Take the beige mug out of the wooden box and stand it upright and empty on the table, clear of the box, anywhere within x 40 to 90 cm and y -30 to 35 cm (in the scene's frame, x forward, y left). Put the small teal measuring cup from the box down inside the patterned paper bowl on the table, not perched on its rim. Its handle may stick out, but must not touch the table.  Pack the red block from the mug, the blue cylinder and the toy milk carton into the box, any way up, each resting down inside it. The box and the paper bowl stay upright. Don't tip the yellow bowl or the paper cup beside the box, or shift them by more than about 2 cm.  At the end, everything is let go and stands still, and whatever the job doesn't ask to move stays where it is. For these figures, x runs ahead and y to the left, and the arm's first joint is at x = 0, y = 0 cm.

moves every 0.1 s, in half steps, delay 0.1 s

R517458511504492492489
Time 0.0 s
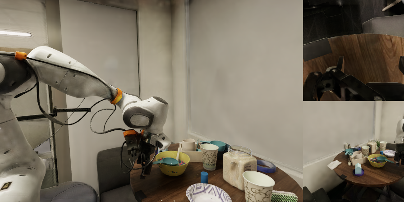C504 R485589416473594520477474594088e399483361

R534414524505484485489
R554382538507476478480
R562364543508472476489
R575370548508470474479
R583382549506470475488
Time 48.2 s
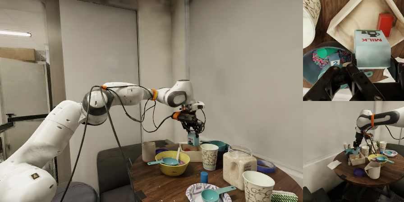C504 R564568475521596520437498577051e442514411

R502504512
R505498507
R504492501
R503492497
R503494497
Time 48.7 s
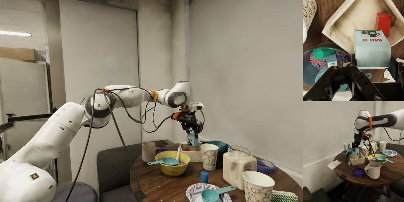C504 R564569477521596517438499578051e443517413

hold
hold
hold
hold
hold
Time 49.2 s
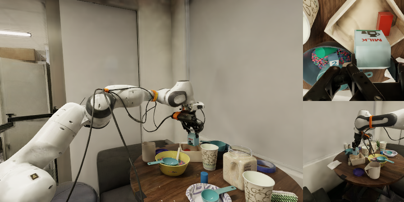C504 R565568476521596517438500578051e443517412

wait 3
R483514487
R467530474
R462556471
R459576474
R463580479
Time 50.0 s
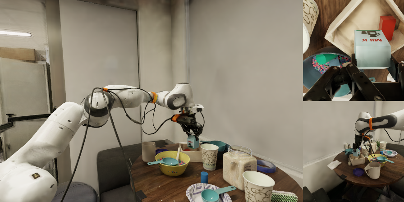C504 R564573475522596517440500580051e441516413

R470580481502494499490
R474560486502492499490
R476544492504492499490
R478522497504492501490
R479506501504492501490
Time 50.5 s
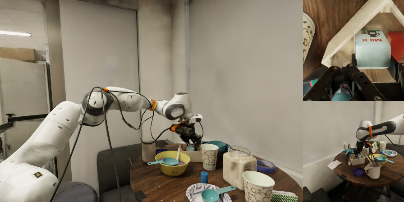C504 R562586472522596515441501580051e438515415

R479500501504492501490
R479500501504492501490
R479500501504492501514
R479500501504492501508
R481500500504494501508
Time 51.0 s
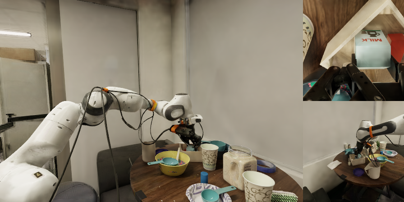C504 R562587473522596515440501580051e438515415

R484502497
R489468487500496500500
R494434483500494500500
R497404463499490498500
R494390441497484499500
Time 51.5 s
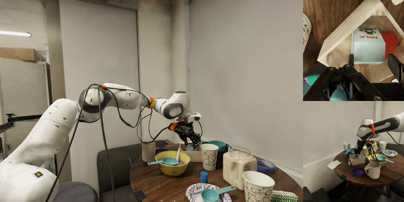C504 R559581473522595520436498577059e436510411

R491396410497480499500
R489410387497478499500
R486440378496480501500
R484462378496480501500
R484478391496484501500
